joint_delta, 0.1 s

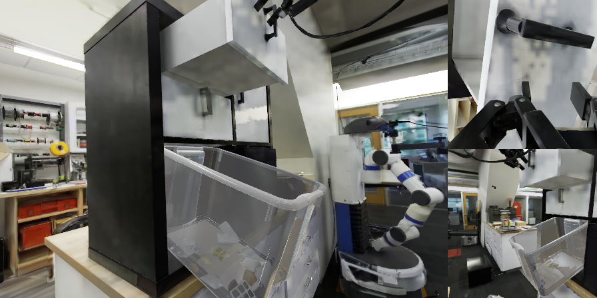R joints 4 -32 5 -115 -9 141 -86, 545 82 670, 85 0 -53, -52 -17 -84, 47. Camera 376 521 337, 57 -82 4, -82 -57 -5

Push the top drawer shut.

R486587504582488506506499
